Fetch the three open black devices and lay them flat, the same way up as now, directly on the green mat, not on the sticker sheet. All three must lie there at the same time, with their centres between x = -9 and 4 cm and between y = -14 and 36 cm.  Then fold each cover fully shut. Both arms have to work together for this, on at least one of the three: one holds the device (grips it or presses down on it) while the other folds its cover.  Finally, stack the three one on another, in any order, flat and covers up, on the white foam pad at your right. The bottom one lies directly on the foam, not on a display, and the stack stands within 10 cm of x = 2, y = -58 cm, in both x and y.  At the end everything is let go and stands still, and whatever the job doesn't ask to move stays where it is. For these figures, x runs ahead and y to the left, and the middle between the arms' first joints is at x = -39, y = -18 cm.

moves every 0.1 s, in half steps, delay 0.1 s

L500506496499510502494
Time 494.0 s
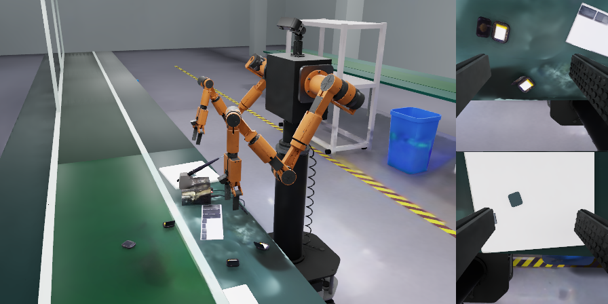C520 R453688784477597490466502594072e503670825 L502683591498600501465498594073e555657604

R505506498 L505514487499520504494
R505506498 L507528475497542507495
R503504499 L508540467497562509500
R505502498 L509546463498568510500
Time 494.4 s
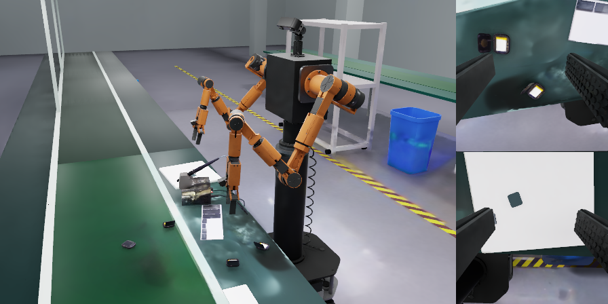C520 R453688784477597490466502594072e502670825 L501687589493600501490498599067e560659599

R504502500 L508548460500572513500
L510548461502572511500
L510548461503574510500
L510548461505574510500
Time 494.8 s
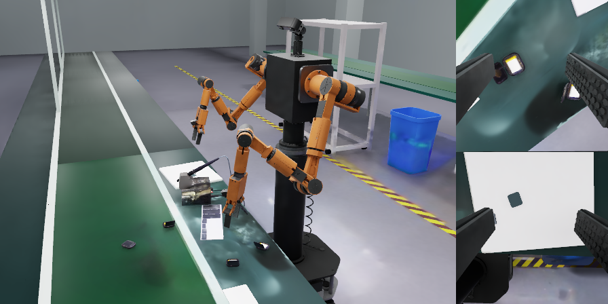C520 R453688784477597490466502594072e502670825 L502697582485599509547499589067e575659586

L511546459507572509500
L512546457510572508500
L508546460511572506500
L508542462511568506500
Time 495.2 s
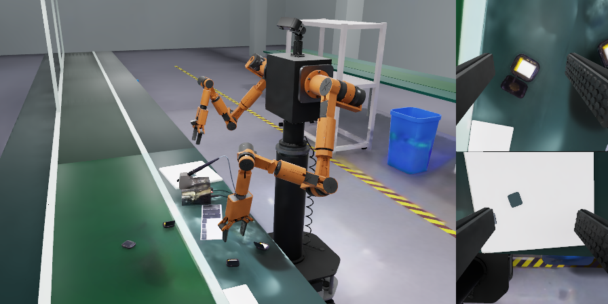C520 R453688784477597490466502594072e502670825 L504711575489596526591499541067e583652574

L508540462511564504500
L503526474508544501500
L503512480504524500500
L504506489500512500500
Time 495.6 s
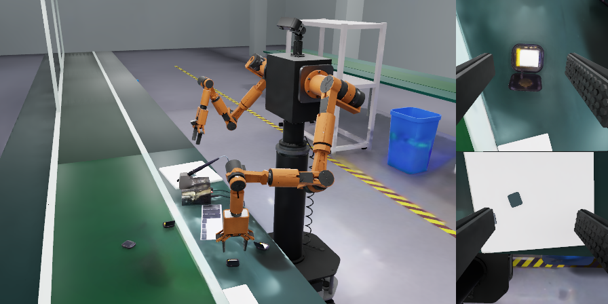C520 R453688784477597490466502594072e502670825 L505717569498594535600500506067e578646569

L502500494
L504498495
L505498493
L505500493
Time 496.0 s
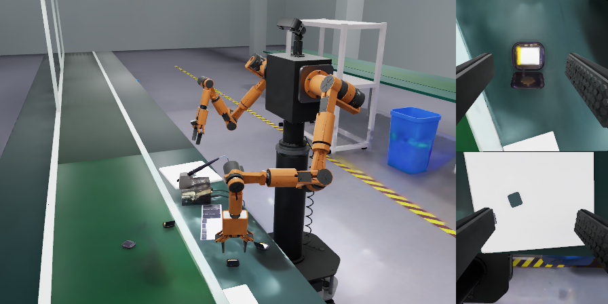C520 R453688784477597490466502594072e502670825 L505717569498594534600500505067e577645569

L504500495
L503500497
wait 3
L497516503
L495532507
L496550516
L496562522
L500546517
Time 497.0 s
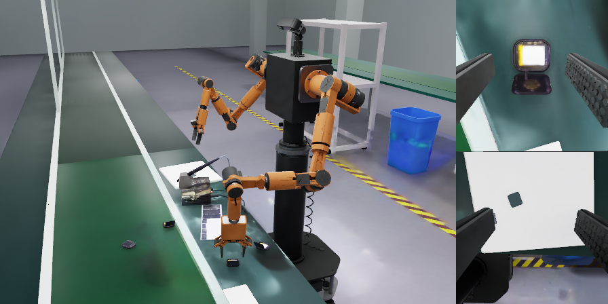C520 R453688784477597490466502594072e502670825 L503724571498594534600501505067e577646571

L500528511
L500514504500502500473
L500502500500502500473
L500500500500500500481
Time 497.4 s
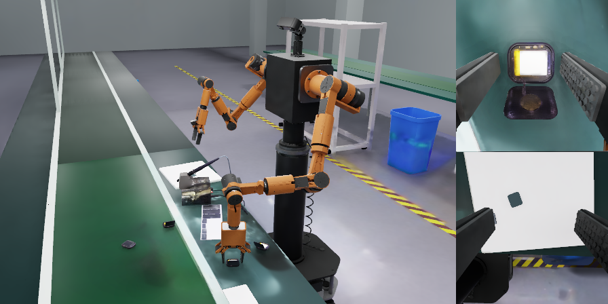C520 R453688784477597490466502594072e502670825 L503730572498594534600500505053e576649573

L499500502500500500493
L500500500500500500493
L498500499500500500493
L500482496
L500466487
L512456526500504500495
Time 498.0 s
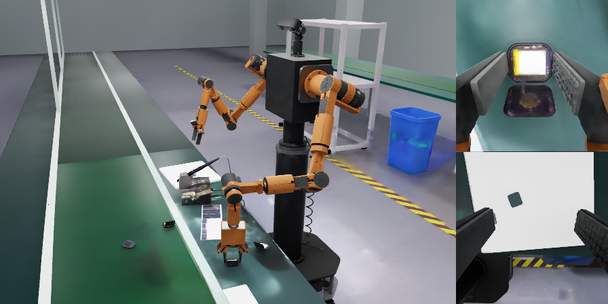C520 R453688784477597490466502594072e502670825 L504728572499594534600500504042e577649573

L521448570500508500500
L526470602502510501500
L533498623501512498500
L533502630500512500500
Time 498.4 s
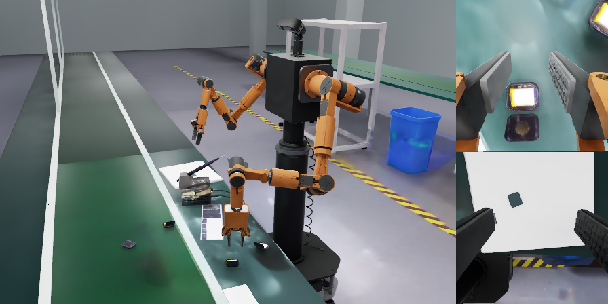C520 R453688784477597490466502594072e502670825 L508719592500594534600501498038e582654576

L534502628500512500500
L535506630500512500500
L531508629500512500500
L522534596501508498500
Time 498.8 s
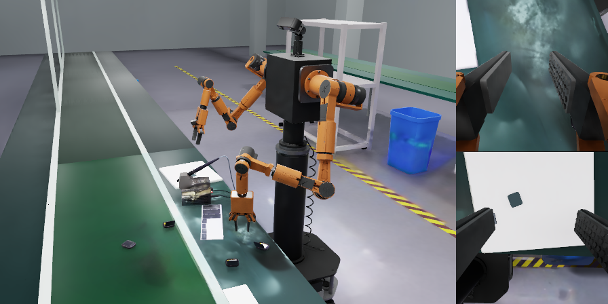C520 R453688784477597490466502594072e502670825 L514720616503594534600501490038e586663585

L515554563500504500500
L508544535
L504528517
L502514505501500498528
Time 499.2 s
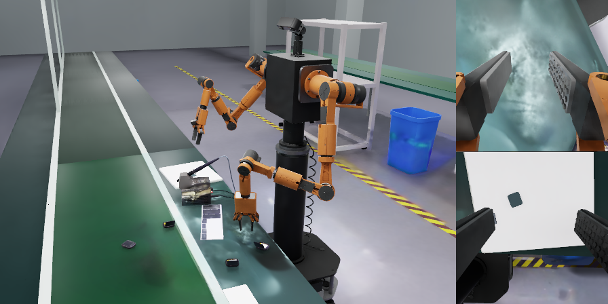C520 R453688784477597490466502594072e502670825 L518729629505594534599500487038e589668592

L500504500501500498528
L498500499500500500519
L500500500500500500505
hold
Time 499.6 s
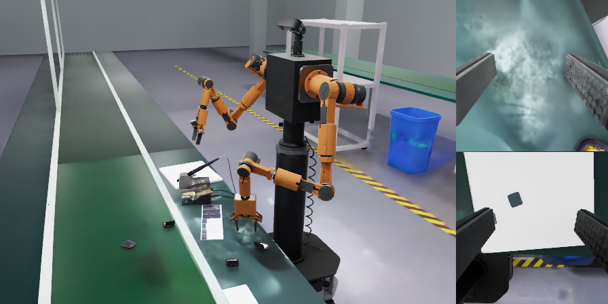C520 R453688784477597490466502594072e502670825 L518730629505594534599499487065e589669593

hold
L500486496
L500470489
L496438475
L494410464
